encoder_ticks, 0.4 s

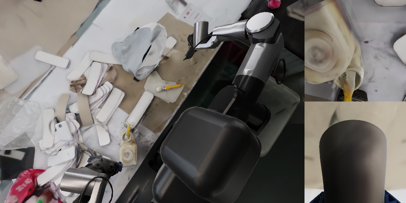R joints -27 -96 61 -96 124 -52 30, 267 -612 122, 7 -45 -89, 99 10 3, 48. L joints -93 93 -88 -136 -85 -70 97, 262 243 261, 1 1 -100, 94 33 1, 89. Camera 187 -4 1037, 9 -13 -99, -81 -58 0
1740,956,2739,955,3460,1457,2385,48,989,3104,1052,498,1085,1249,3150,89

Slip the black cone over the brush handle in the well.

1732,915,2725,830,3433,1445,2388,31,989,3104,1052,498,1085,1249,3150,90
